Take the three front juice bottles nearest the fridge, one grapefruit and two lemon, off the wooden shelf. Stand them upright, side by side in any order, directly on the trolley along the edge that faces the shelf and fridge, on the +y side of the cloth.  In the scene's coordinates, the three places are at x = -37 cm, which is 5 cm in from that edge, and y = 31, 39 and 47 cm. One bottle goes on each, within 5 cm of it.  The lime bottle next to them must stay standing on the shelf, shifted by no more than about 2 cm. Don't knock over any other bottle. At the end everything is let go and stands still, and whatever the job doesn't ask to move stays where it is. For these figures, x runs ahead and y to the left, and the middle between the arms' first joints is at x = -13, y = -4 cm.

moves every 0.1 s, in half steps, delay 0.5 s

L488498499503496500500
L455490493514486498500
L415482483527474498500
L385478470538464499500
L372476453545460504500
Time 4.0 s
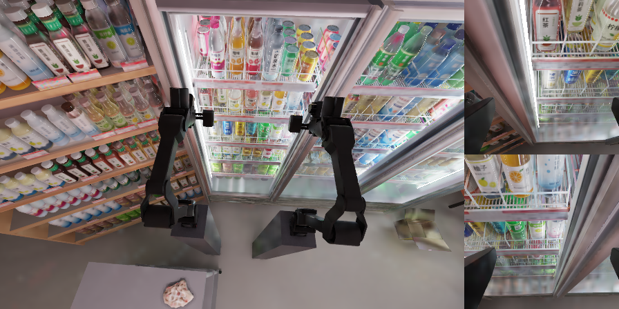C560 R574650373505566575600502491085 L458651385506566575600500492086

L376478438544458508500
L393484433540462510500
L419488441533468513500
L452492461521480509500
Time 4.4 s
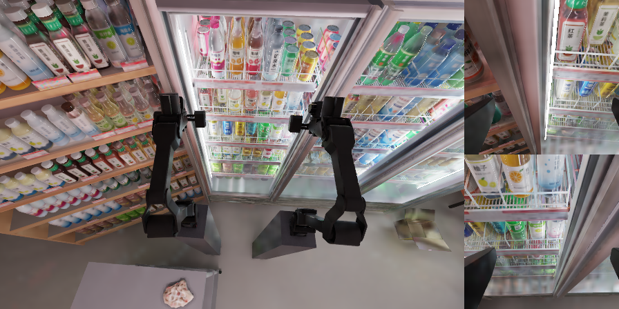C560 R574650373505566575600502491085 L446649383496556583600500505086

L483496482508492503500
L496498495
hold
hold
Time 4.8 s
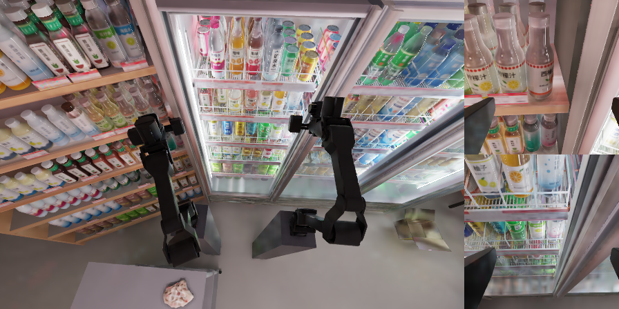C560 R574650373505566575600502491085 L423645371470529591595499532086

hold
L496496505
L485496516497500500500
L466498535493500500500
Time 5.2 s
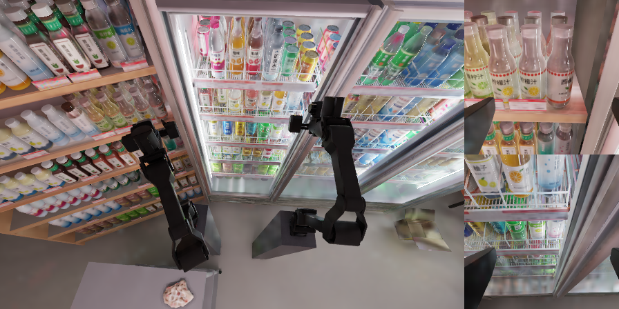C560 R574650373505566575600502491085 L419644367463523590593500538086

L448498551488500499500
L433502562485500496500
L421514568485500493500
L411524571486500495500
L405534566486500495500
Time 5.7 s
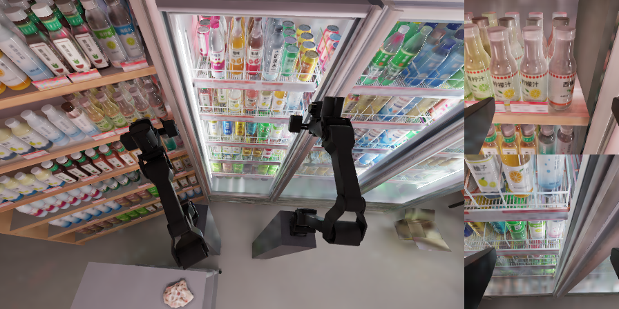C560 R574651373505566575600502491085 L417644370463524590592500538086

L405538558488500493500
L416542547489500494500
L433538535494500495500
L459526521
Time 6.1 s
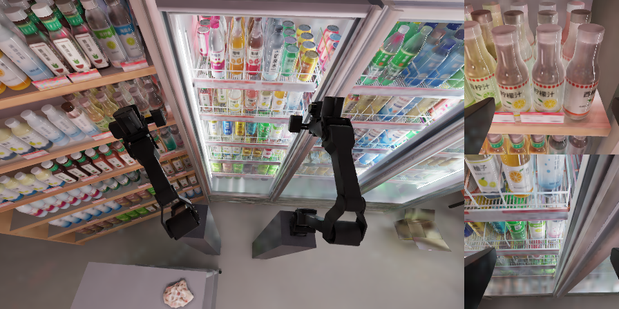C560 R574651373505566575600502491085 L403646382464534587592500538086

L484512511
hold
hold
hold
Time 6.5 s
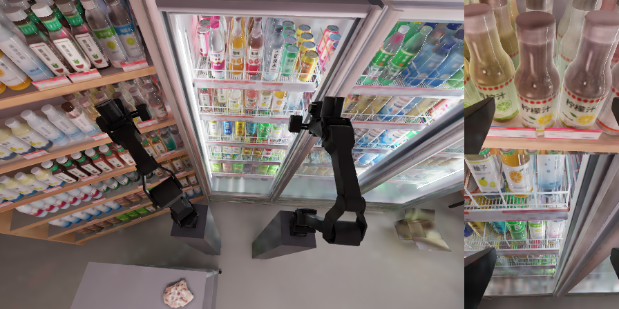C560 R574651373505566575600502491085 L385654392465542584592499538086

hold
hold
hold
L496500509498500499468
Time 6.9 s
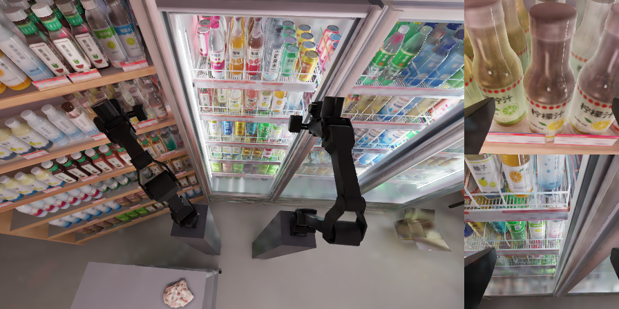C560 R574651373505566575600502491085 L382656394466543584592499538086

L491502518497500500468
L491502526498500499482
L489504524
L491500526
L489502524
L489502524
L491502526
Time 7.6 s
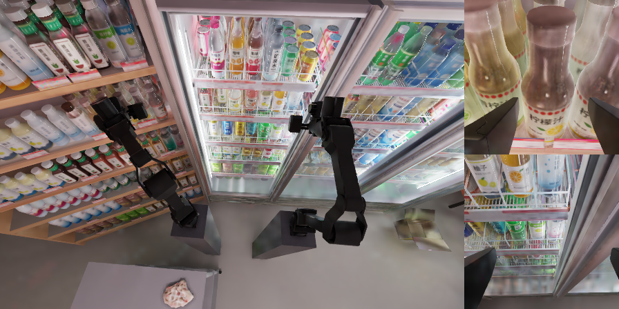C560 R574651373505566575600502491085 L381656397466544584593499538051

L489502524
L489502524
L490500523
L490498523
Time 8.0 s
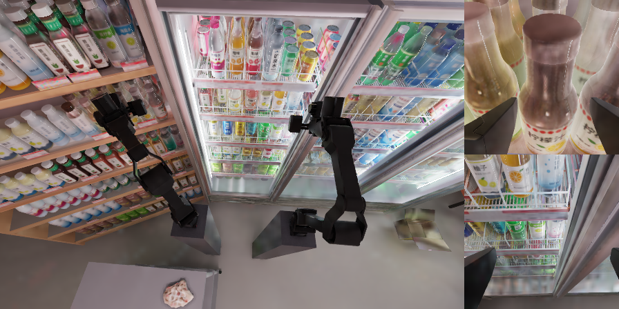C560 R574651373505566575600502491085 L379657402467544583593499538053

L494500518
L495502514
L500500507499500502460
L498500503499500502460
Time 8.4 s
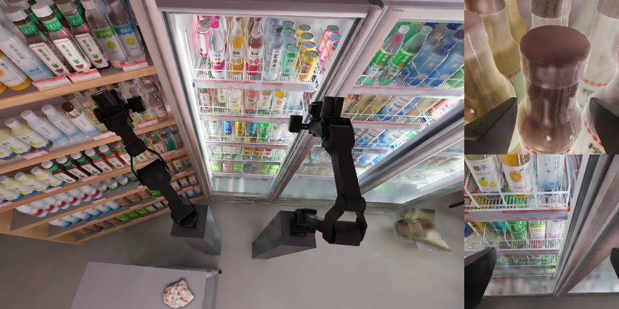C560 R574651373505566575600502491085 L377657407467544583593499538053

L499500502500500500461
L500502500500500500464
L500502500500500500465
L500502500500500500465
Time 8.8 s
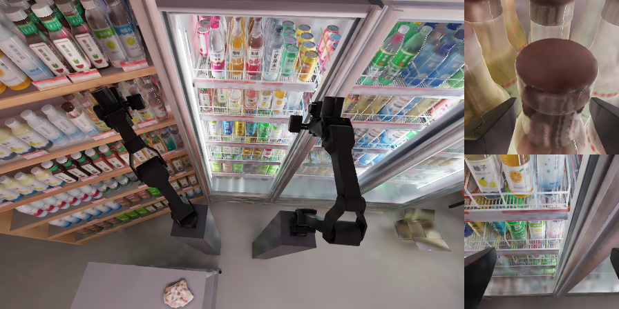C560 R574651373505566575600502491085 L375657410467544583593499538047

L502494494504500501490
L504486491510500503490
L505480486514500505490
L508476483517500508490
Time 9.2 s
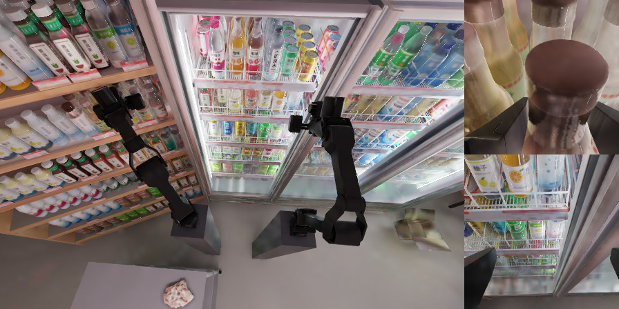C560 R574651373505566575600502491085 L375657410466544583592499538036

L504466488514500505490
L503462492508500503490
L500458497
L501460498
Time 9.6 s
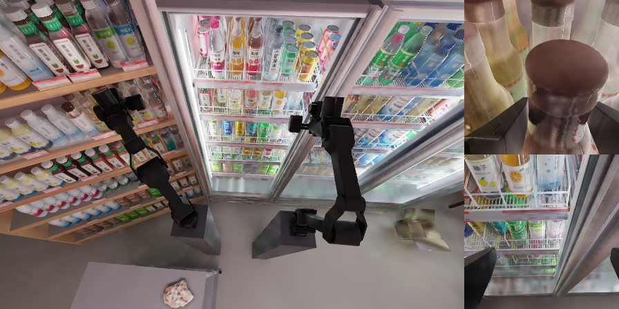C560 R574651373505566575600502491085 L376657409466541584592499538036

L500460497
L501458498
L502460494
L503464490
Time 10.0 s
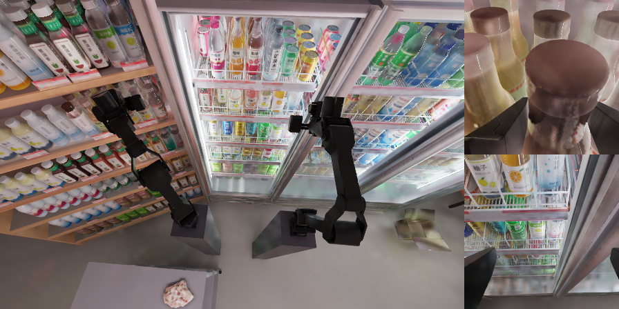C560 R574651373505566575600502491085 L376653407465536587592499538036

L508474483500500500490
L510482477496500499490
L511488473
L511490473497500500490
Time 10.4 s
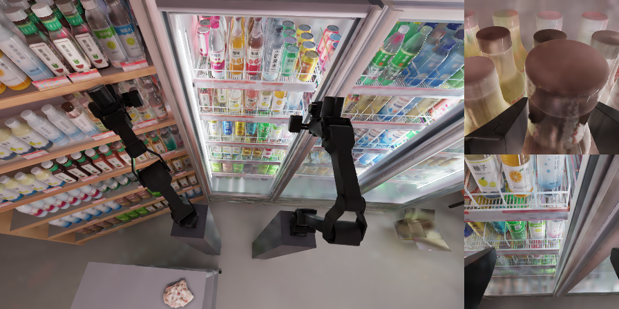C560 R574651373505566575600502491085 L377647407465536587592499538036

L506492482
L507488485497500500490
L507488485
L508486483
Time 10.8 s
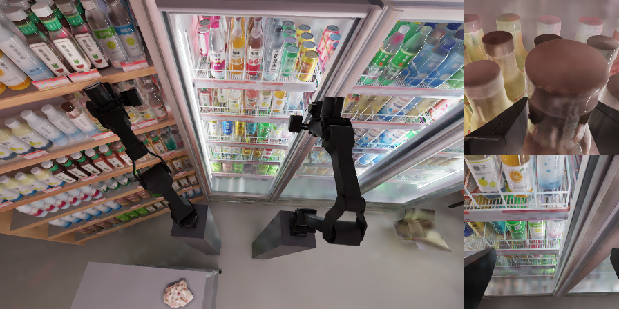C560 R574651373505566575600502491085 L378644404465538586592498538036

L505484484500500500490
L504484485
L506484489
L504484491
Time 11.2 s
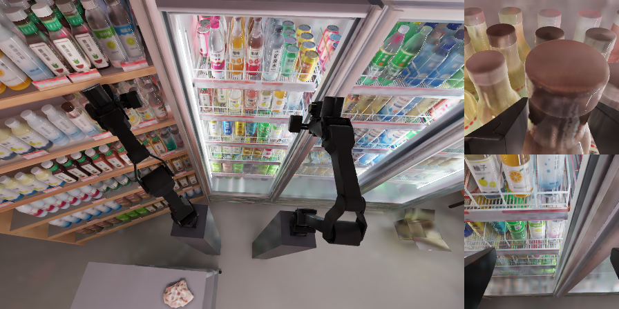C560 R574651373505566575600502491085 L379644400466541585592498538036

L507480485499500502490
L509478479
L510474477
L509472479502500501490
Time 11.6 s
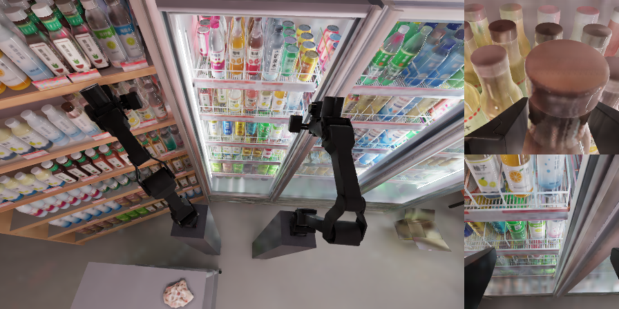C560 R574651373505566575600502491085 L380643397466542584592498538036

L505482486
L502488494
L500490500
L498492499
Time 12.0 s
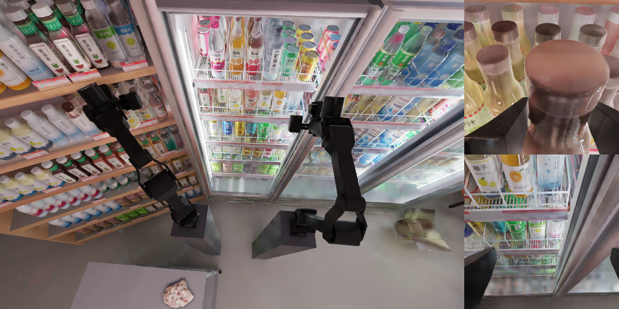C560 R574651373505566575600502491085 L382640394466543583592499538036

L500490500
L500490500
L500494500
L498494499
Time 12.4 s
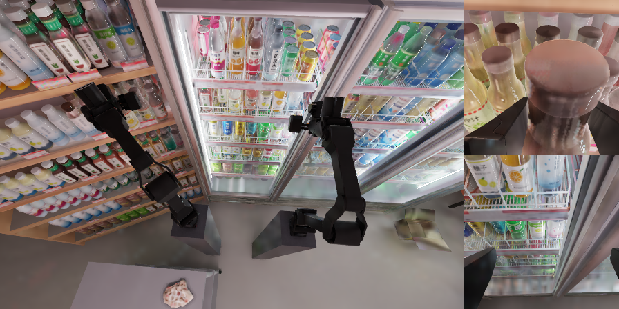C560 R574651373505566575600502491085 L383638392466544583592498538036

hold
hold
hold
hold
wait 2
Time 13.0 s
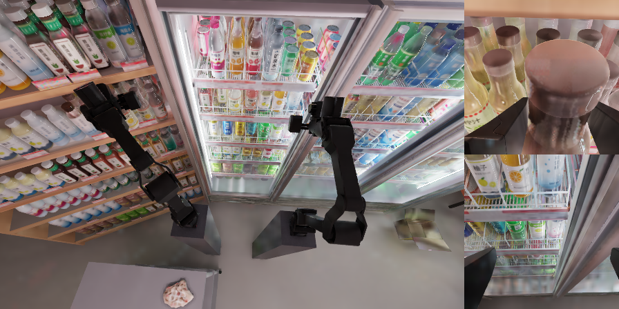C560 R574651373505566575600502491085 L382637392466543584592498538036

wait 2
L494506495498498499490
L473514482498490499490
L443528462498478499490
L414542437498468499490
L394554412498458499490
L381566382498448496490
L379576352498440496490
L382586322498434496490
L396592293500428497490
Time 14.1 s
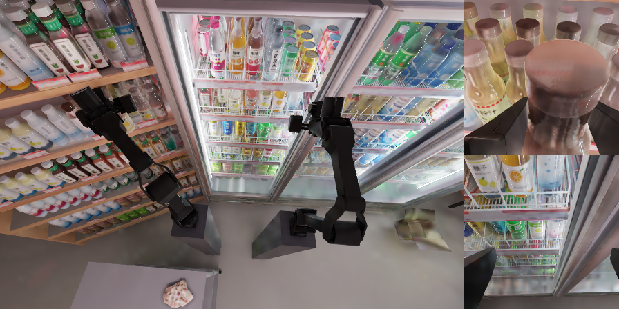C560 R574651373505566575600502491085 L375641386459544580588499547036

L422594269500422497490
L449598250498418496490
L484596241498418499490
L523598239498416499490
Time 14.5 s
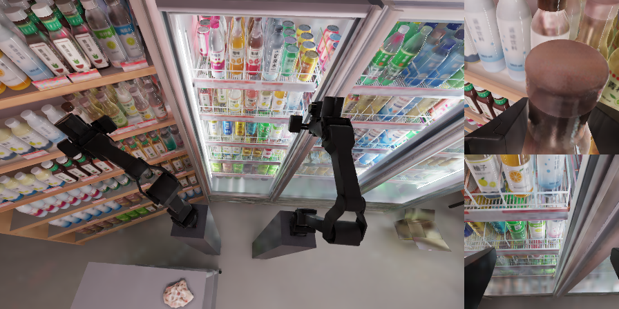C560 R574651373505566575600502491085 L352654361434546559566498575036

L562594248500416500490
L598592263501416498490
L625582283500418500490
L646576315500422500490
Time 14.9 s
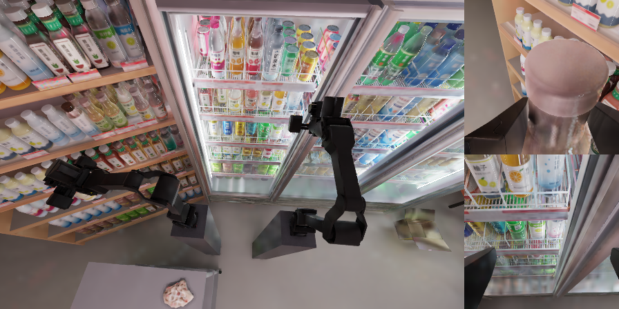C560 R574651373505566575600502491085 L339673314414548516518499598036

L661568348499426502490
L667558380497430500490
L662550410498436499490
L648540437499444502490
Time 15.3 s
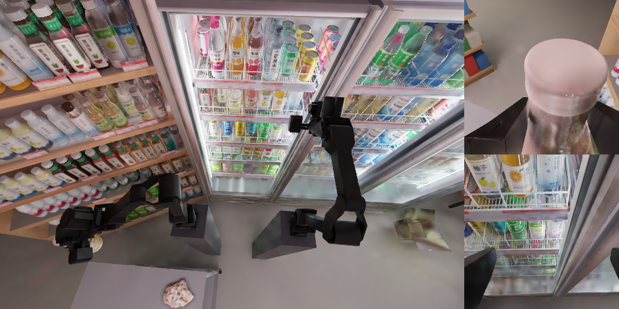C560 R574651373505566575600502491085 L353691264419548466461499592036

L631532457499452502490
L607526476500462500490
L578518487498472499490
L548510494498484499490
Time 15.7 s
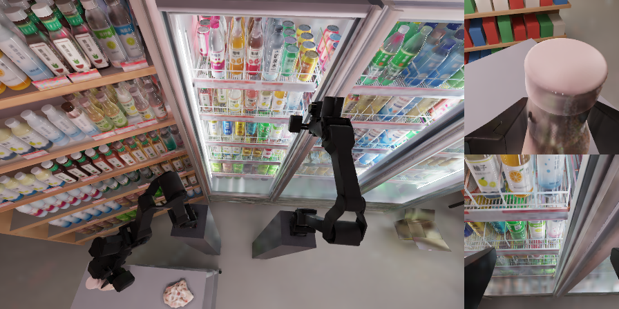C560 R574651373505566575600502491085 L385704236446547430421500561036

L521504499500492500490
L504502501
hold
hold
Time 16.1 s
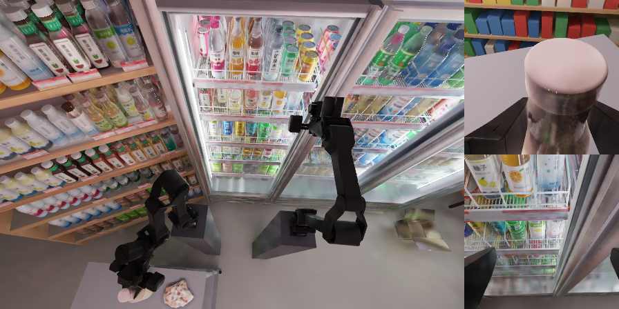C560 R574651373505566575600502491085 L409709228469546417406500535036

hold
hold
L503512500
L503522500
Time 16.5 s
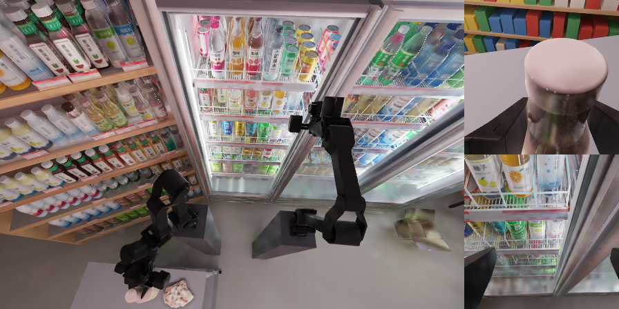C560 R574651373505566575600502491085 L413710228474546415405500530036

L503528500
L502526501
L502522501
L502516501
L502510501500500500519
L500504503500502500519
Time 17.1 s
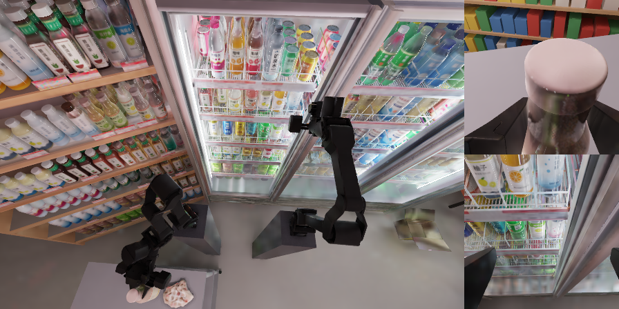C560 R574651373505566575600502491085 L413713227474546415404500529036

L502502501501500498518
L503504502
L502506504
hold
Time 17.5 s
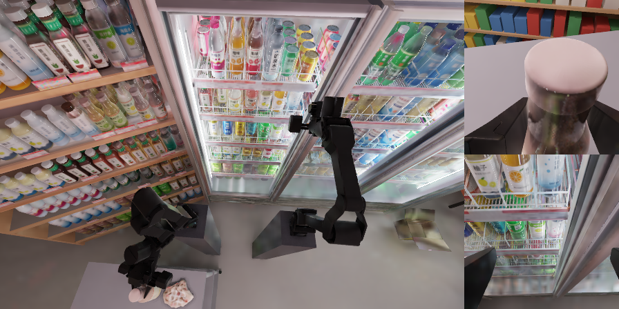C560 R574651373505566575600502491085 L413716227474545415404500529036

hold
hold
L500490500
L500478500
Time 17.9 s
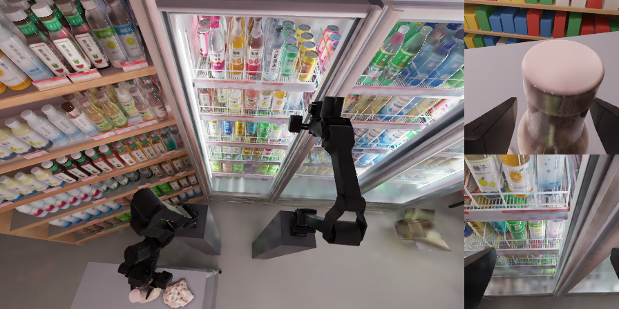C560 R574651373505566575600502491085 L413716227474545415404500529053

L500472500
L500470500
L500470500
L498470499
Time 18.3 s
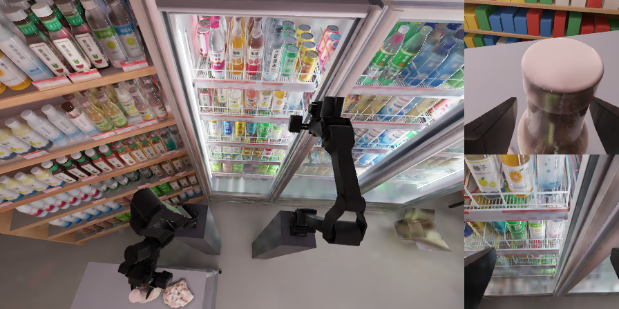C560 R574651373505566575600502491085 L413716227474545415404500529053

L498470499
L500470500
L501468498
L500468500
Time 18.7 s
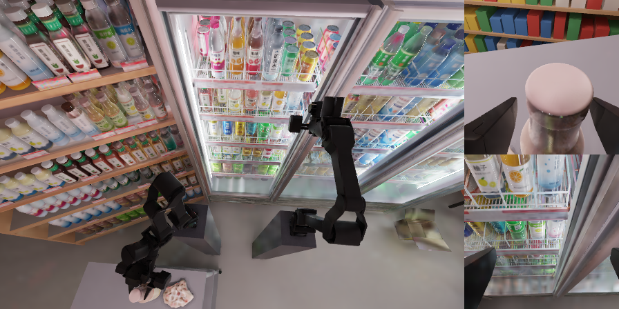C560 R574651373505566575600502491085 L413710227474545415404500529053

L500470500
L498470499
L500482500
L498492499
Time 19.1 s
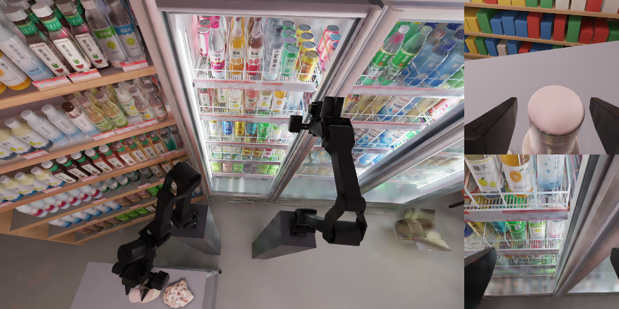C560 R574651373505566575600502491085 L413705227474545415404500529053

hold
hold
hold
hold
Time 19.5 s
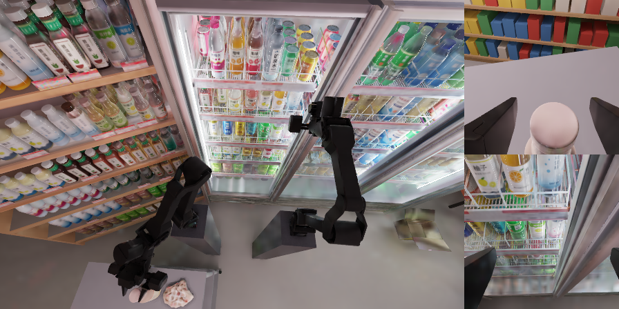C560 R574651373505566575600502491085 L413699227474545415404500529053

L493498502499504502500
L480494507499510502500
L457490513500516500500
L433484525500526500500
L415478536500534500500
L400474549500542500500
L385470568500548500500
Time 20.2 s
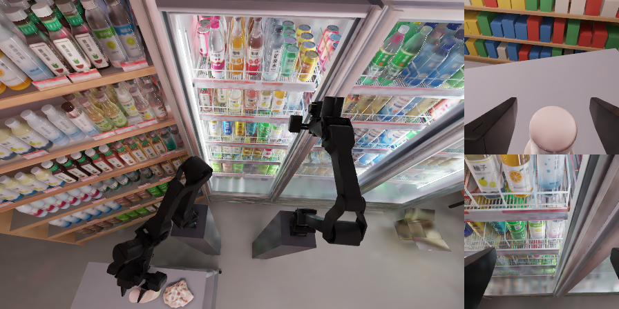C560 R574651373505566575600502491085 L412698227473545415405500531053

L377466589499554502500
L374462613499560502500
L377460635499564502500
L383458657499568502500
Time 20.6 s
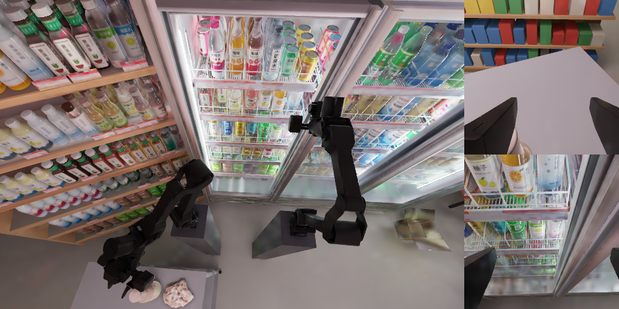C560 R574651373505566575600502491085 L398695233456545422413500548053

L397456678499570502500
L414454699499574502500
L438452717500574503500
L462454728500574503500
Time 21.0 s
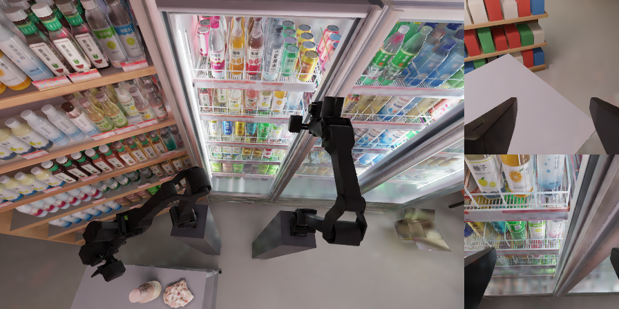C560 R574651373505566575600502491085 L373688252430544444437499578053

L489452736500574503500
L519454733500574503500
L545454728500572503500
L568456718500570503500
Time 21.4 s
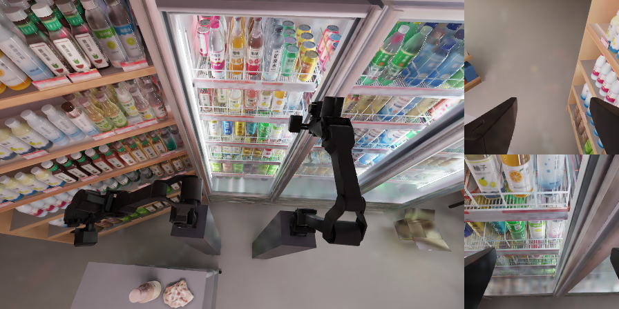C560 R574651373505566575600502491085 L354680289411543485482498598053

L586458701499566504500
L600462682502562504500
L612464660502558504500
L613468636500552503500
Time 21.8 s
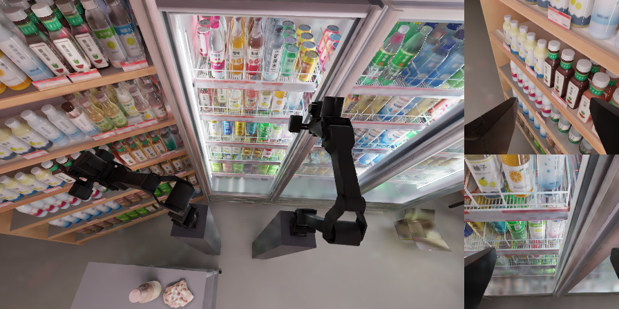C560 R574651373505566575600502491085 L353670335414541531533498594053

L610470614500546503500
L598478590500538503500
L583482569502530501500
L562488547502522501500
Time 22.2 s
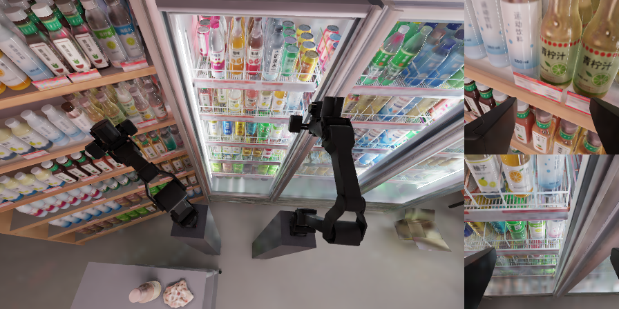C560 R574651373505566575600502491085 L370663375436539566571498570053

L535494527500512500500
L513498510
hold
hold
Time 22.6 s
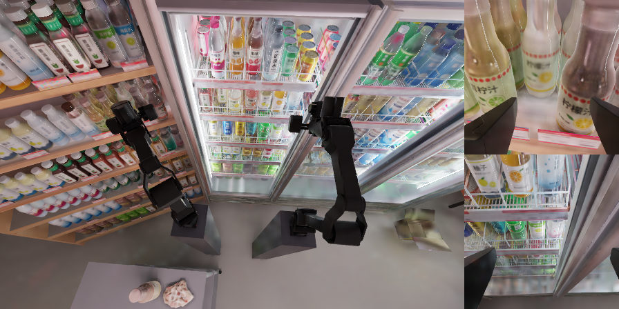C560 R574651373505566575600502491085 L391657397458538583589499545053

hold
hold
L496500512
L491500521
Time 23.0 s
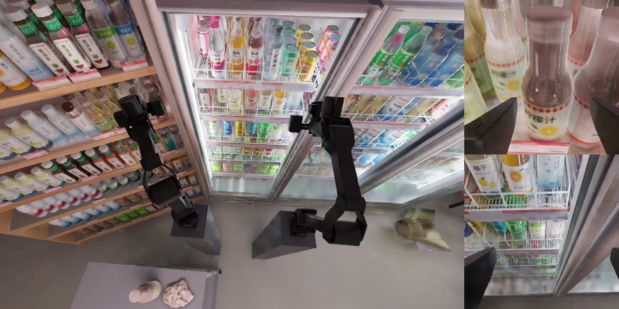C560 R574651373505566575600502491085 L398656402465537586592499538053

L489500524
L489500524
L489500524
L489500524
L489500524
L488500526
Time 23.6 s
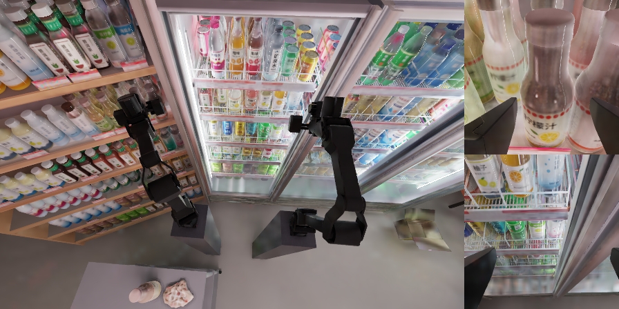C560 R574651373505566575600502491085 L397656404465537586593499538053

L491500526
L489500524
L490502523
L492500524
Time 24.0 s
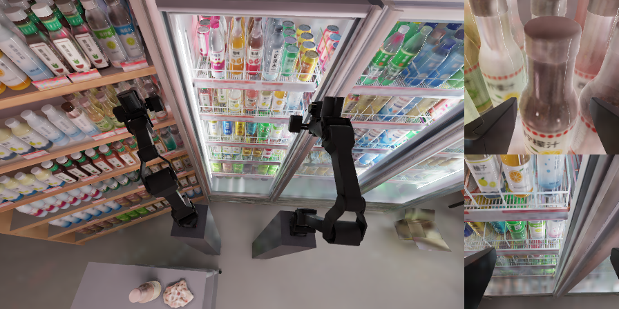C560 R574651373505566575600502491085 L394656409465537586593499538053

L492500517
L495500514
L495500506500502500460
L497500500500500500460
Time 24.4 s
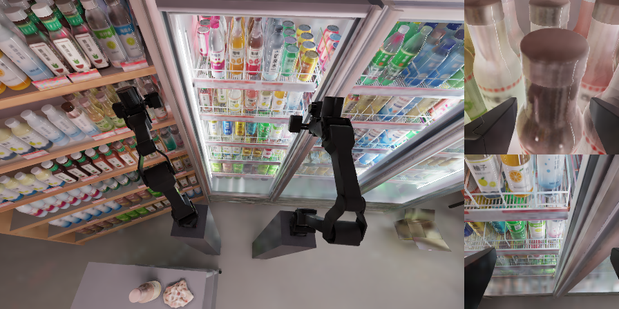C560 R574651373505566575600502491085 L392657414465537586593500538053

L501502498500500500461
L502502501500500500465
L500502500500500500465
L500500500500500500465
